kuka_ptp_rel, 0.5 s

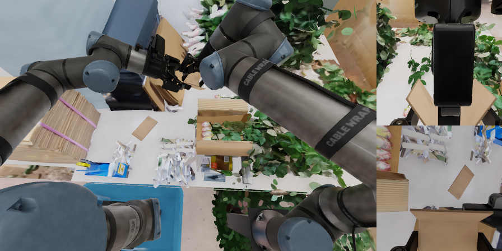R joints -55 -97 -98 -59 116 -147, 497 20 290, -5 50 -87, -8 86 50, 74. L joints -79 -89 -112 -79 31 101, 494 30 308, 7 -86 -51, -100 -9 1, 76. Camera 69 2 761, 46 4 -89, 5 -100 -3

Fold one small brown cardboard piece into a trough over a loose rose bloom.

R: PTP_REL {A1 0.07, A2 -0.04, A3 -0.03, A4 -0.01, A5 0.02, A6 0.01}
R: GRIP(52.7)
L: PTP_REL {A1 0.16, A2 0.19, A3 0.10, A4 -0.45, A5 0.01, A6 0.30}
L: GRIP(30.7)
